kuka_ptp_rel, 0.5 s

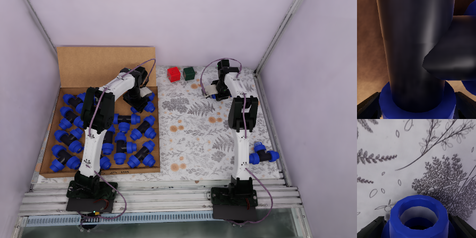R joints 6 147 131 -62 1 -103, 541 -258 26, 21 -1 -98, 93 31 20, 56. L joints -18 130 105 -64 -1 20, 418 174 37, 0 2 -100, -62 -79 -1, 63. Camera -182 3 989, 50 -5 -87, 3 -100 7

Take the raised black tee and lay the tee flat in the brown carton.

R: PTP_REL {A1 0.95, A2 -5.68, A3 -1.35, A4 3.50, A5 -9.31, A6 14.50}
R: GRIP(40.0)
L: PTP_REL {A1 0.40, A2 -5.25, A3 4.13, A4 -2.04, A5 7.46, A6 -3.40}
L: GRIP(62.3)
